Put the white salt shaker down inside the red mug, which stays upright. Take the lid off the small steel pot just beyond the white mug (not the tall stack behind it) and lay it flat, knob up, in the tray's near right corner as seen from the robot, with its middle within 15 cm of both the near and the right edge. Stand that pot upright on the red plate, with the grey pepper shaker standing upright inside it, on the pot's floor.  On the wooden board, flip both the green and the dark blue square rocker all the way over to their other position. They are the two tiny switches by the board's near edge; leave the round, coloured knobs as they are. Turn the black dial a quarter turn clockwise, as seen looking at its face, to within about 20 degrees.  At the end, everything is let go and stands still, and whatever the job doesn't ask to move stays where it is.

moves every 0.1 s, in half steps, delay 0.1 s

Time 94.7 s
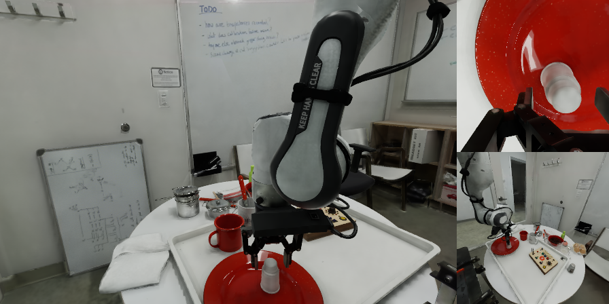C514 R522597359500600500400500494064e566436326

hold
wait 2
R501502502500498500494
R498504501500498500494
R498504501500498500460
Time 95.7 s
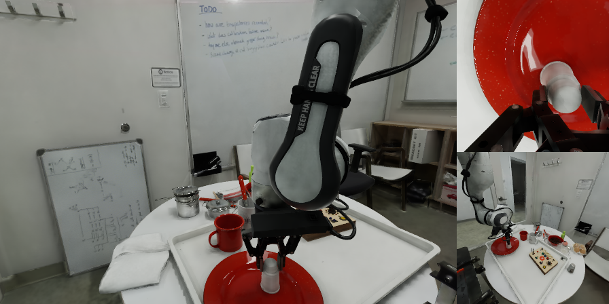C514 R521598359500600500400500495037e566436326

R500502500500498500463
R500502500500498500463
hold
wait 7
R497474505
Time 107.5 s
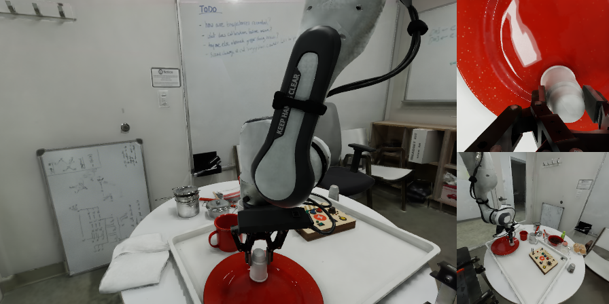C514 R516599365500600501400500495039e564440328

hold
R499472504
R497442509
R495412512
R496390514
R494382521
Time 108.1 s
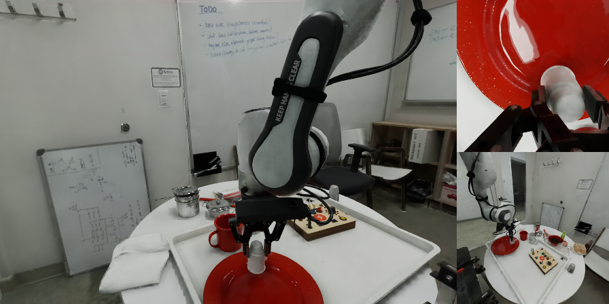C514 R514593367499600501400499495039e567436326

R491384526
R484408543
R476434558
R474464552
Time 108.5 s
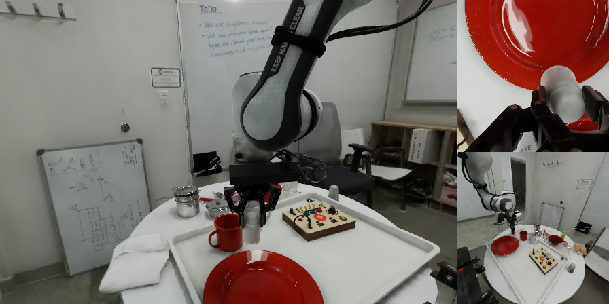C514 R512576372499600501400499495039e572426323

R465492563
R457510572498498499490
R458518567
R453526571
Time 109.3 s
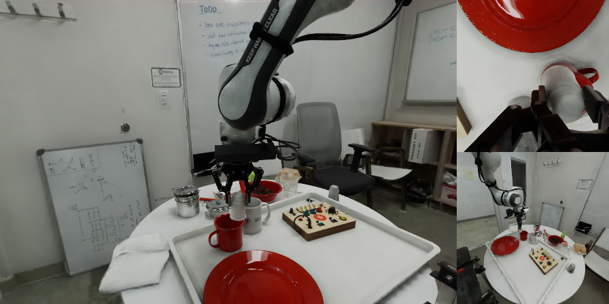C514 R504572388499600501400499494039e571431328

R469524543
R474522537
R475522533
R478522530
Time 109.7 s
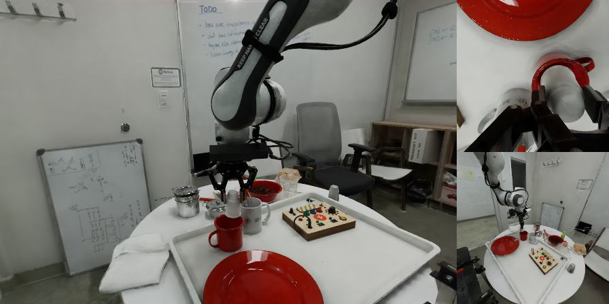C514 R501572393499600501400499494039e570435330

R480522529
R480520529
R482520524
R485520519
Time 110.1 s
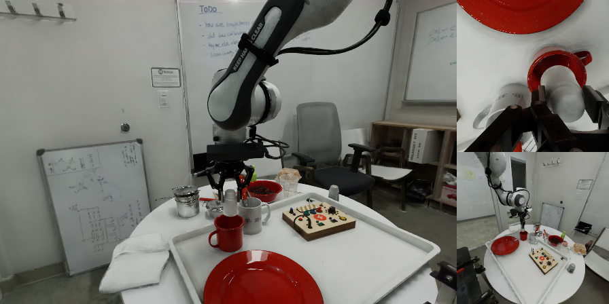C514 R499573396499600501400499494039e569437331

R488520514
R491518511
R492518509
R492516509
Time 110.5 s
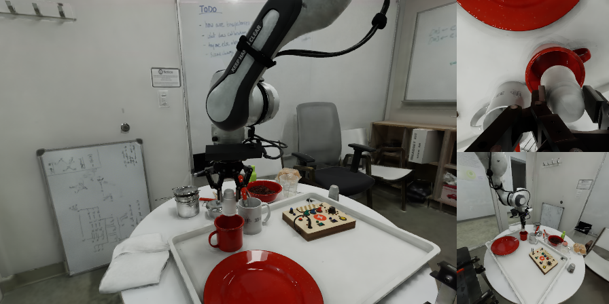C514 R498573397499600501400499494039e569439332

R492514509
R494512508
R497506505
hold
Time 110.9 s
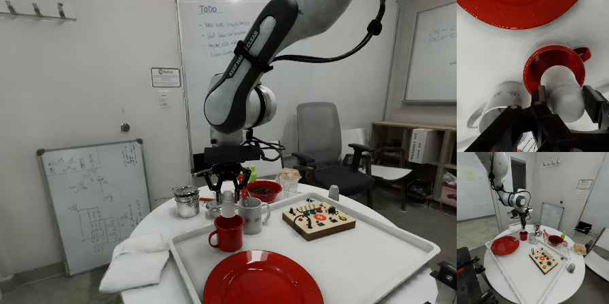C514 R498575398500600500400500494039e568441333

hold
R501496498
R501496498
R501498498
R503498497
R503498497
R503498497
R503498497
R503498497
R503498497
R503498497
R503498497
R503498497
R504496499
R502496499
R502496499
hold
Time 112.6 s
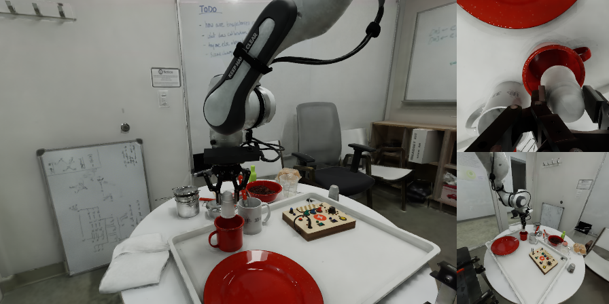C514 R497576398500600500400500494039e568442333

hold
hold
hold
hold
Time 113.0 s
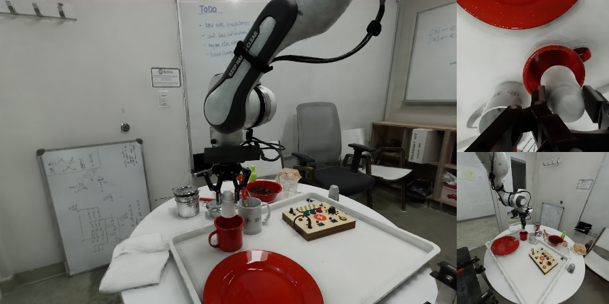C514 R498575398500600500400500494039e568441333

hold
R499522504
R502544506
R500562508
R497576511
R494578514
R489574518
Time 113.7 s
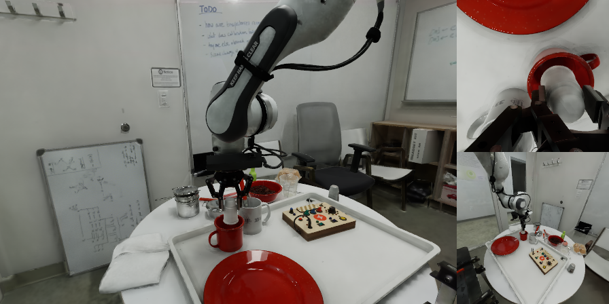C514 R499580397501600499400501494039e567443333

R485562519
R484554522
R482548522
R484546522
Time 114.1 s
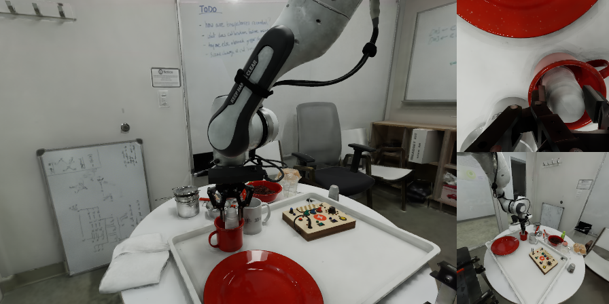C514 R500588396501600499400501494039e566449335

R484546522
R485548519
R485540519
R485538519
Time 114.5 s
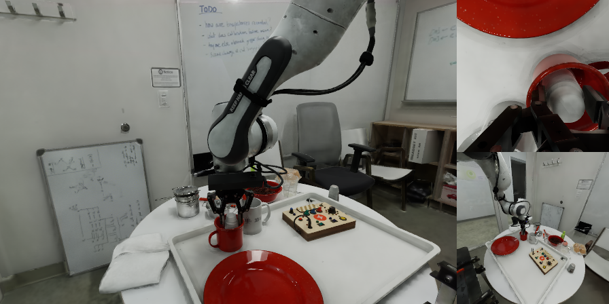C514 R500592396501600499400501494039e565452336

R485536519
R487536519
R487538519
R488540516
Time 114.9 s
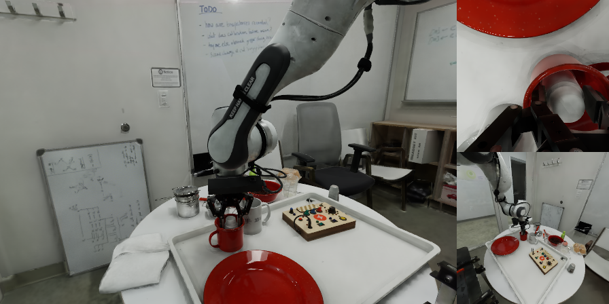C514 R499595397501600499400501494039e564454336

R488540516
R488534516
R487528519
R487522519
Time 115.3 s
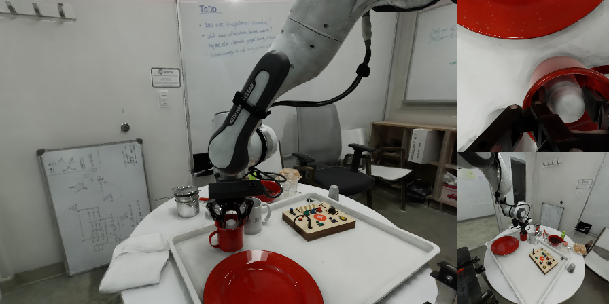C514 R499598396501600499400501494039e564456337

R487518519
R488518516
R490518516
R491518513
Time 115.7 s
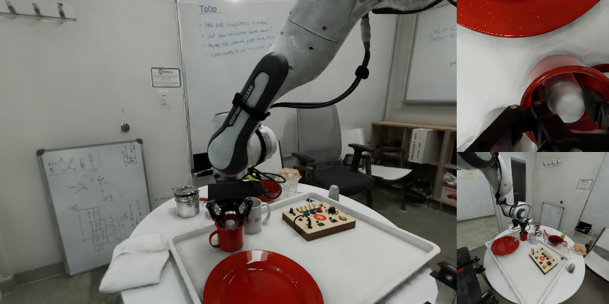C514 R499599397500600499400500494039e564457337

R495514510
R496508507
R497502503
hold
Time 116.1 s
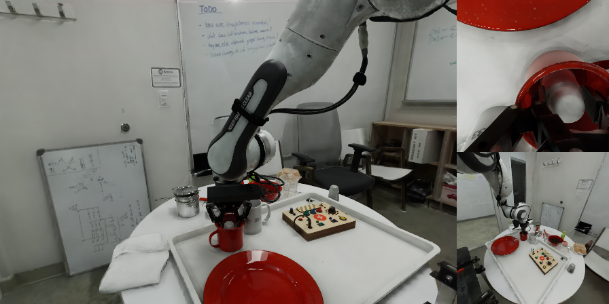C514 R498601399500600500400500494039e563460337

hold
R501498498
R501498498
R501498498
R501498498
R501498498
R503498497
R503498497
R503498497
R503498497
R503498497
R503498497
R503498497
R503498497
R503498497
R503498497498498499514
R503498497498498499506
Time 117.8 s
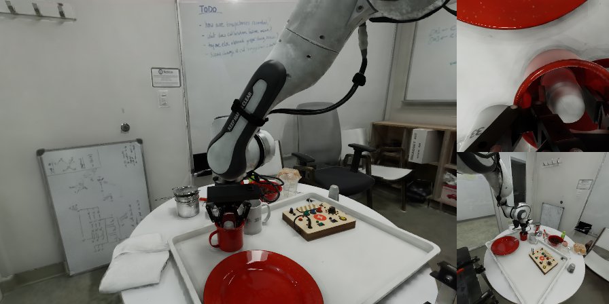C514 R498601399499600500400499494039e563460337

R503498497498500499506
hold
hold
hold
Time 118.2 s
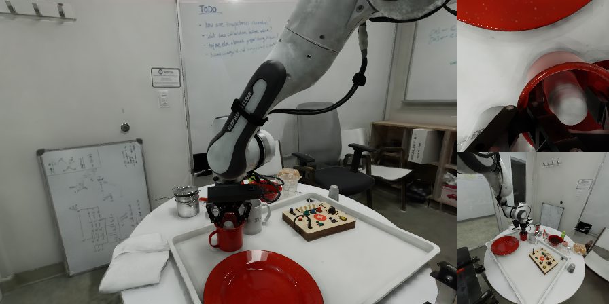C514 R498601399500600499400500493045e563460337

hold
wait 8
R498488501
R498474501
R500462500
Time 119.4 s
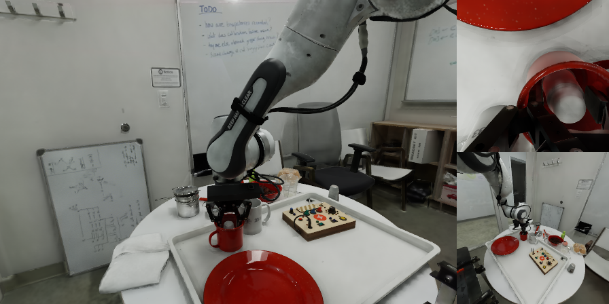C514 R498600399500600499400500493045e563459337

R501456498
R505450494
R506448492
R506430498
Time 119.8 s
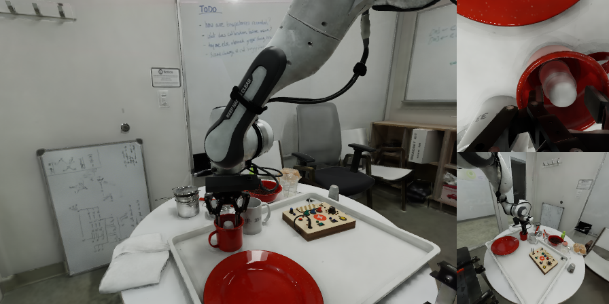C514 R497595400500600500400500494045e564456337

R505410503502500499500
R495422531513500500500
R488442556523498501500
R486466569529498499500
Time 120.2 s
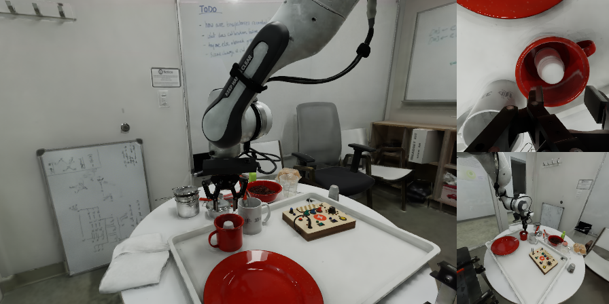C514 R495582403498600502400499494045e566449335

R479488582535498500500
R467498592540500500500
R457502599542500500500
R461510579534500500500
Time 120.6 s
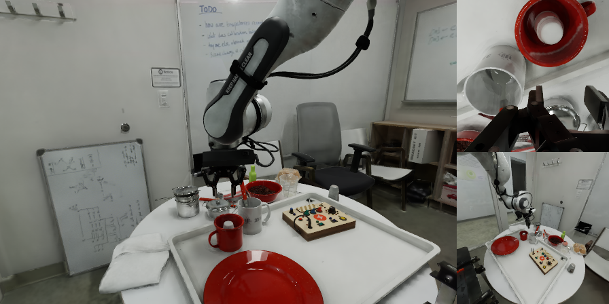C514 R494577413498599515400499493045e564448333

R456512582534500500500
R454510589536500502500
R450508603540498502500
R454510581532498503500
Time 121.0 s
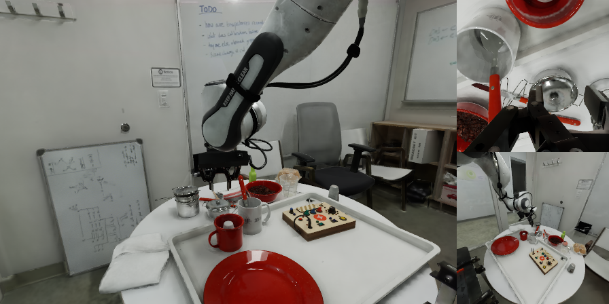C514 R491576423498596527400500493045e561453332

R454520577534498502500
R455528572535498504500
R457530572535496504500
R459532563532496503500
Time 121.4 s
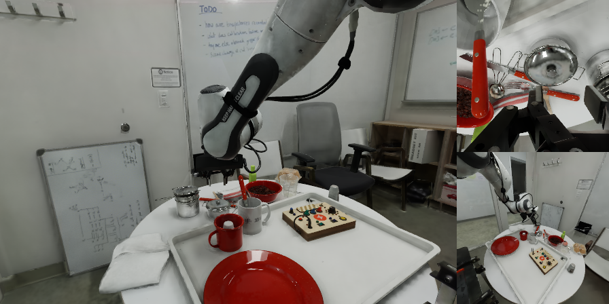C514 R488576435498591541400500494045e558462332

R462528545526496503500
R464528534521496502493
R466528527520496502493
R469528522520496502495
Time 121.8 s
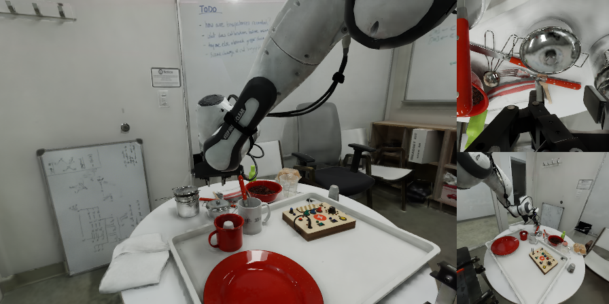C514 R486579441497588548400501494041e557470333

R470528520520496502500
R472530517518494503500
R473528515518494503500
R473528515516494504500
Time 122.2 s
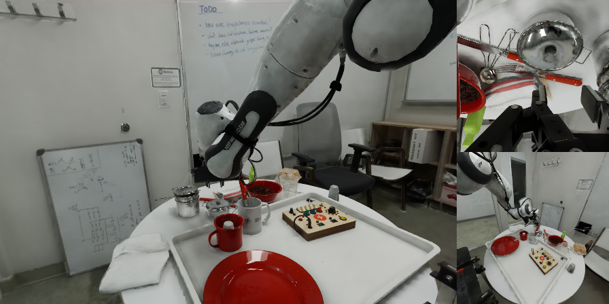C514 R486581444497585552400501494038e557475333

R474524510515496502500
R475518506513496502500
R473514502511494503500
R475512499509494503500
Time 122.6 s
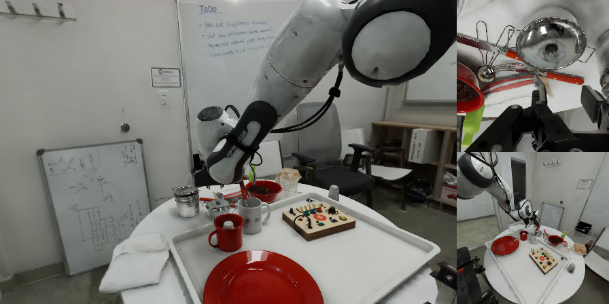C514 R486583446497584555400501494038e557479333

R477510499509494501500
R479510498509496501500
R481510500507496502500
R487510498
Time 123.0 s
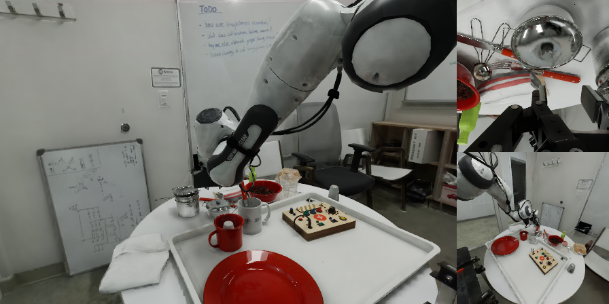C514 R484583446496582557400501493038e556480333

R494506500
hold
R501496504
R501494502
